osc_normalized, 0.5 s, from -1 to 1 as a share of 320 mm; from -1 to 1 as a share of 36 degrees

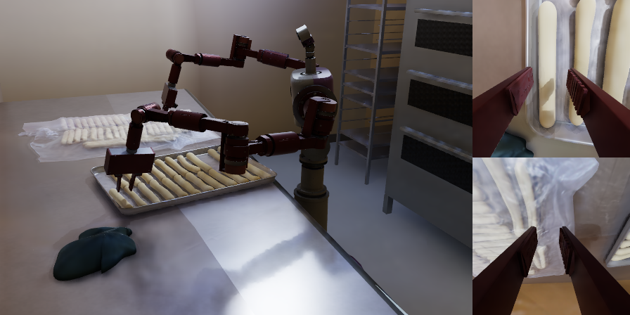R 719 -218 147, 29 9 -95, -31 95 -1, 25. L 713 466 72, 28 -16 -95, -81 -56 -14, 39. Base. Camera 186 2045 777, 7 -94 -34, -100 -8 0

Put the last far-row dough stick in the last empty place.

[0.000, 0.000, 0.000, 0.000, 0.000, 0.000, 0.47, 0.030, 0.003, -0.068, -0.003, -0.019, -0.014, 0.16, 0.000, 0.000, 0.000]
